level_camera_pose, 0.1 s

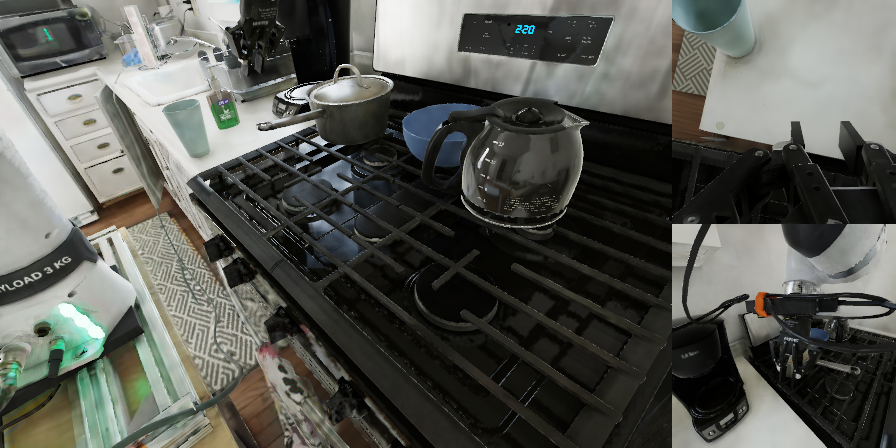R -208 175 811, -40 89 21, 65 11 75, 33. Camera 367, -8 62 78, 99 13 0
R448544453460589521565511575033

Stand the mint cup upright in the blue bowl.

R437546453457584532569509571032
